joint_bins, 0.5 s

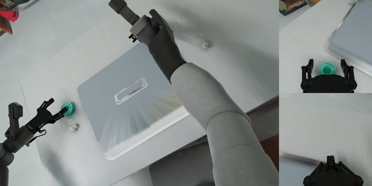R joints 38 -3 -25 -51 6 46 9, 632 -26 62, 59 29 -75, 45 -89 1, 0. L joints -7 52 17 -62 -33 -5 -53, 470 367 75, 59 -62 -52, -72 -69 0, 72. Camera 98 -245 844, 34 31 -89, -24 -88 -40

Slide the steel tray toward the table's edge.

130 132 118 128 144 127 121 0 134 129 124 63 126 215 195 0
